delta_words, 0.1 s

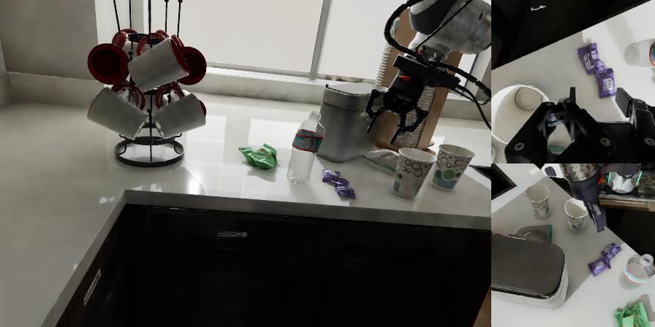R 366 234 762, -30 94 -14, -89 -22 40, 58. Camera 385, 4 41 91, 99 -11 0

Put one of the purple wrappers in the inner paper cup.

R left 54 down 55 near 31 tipaway 10 ccw 16 tipright 11 close 1
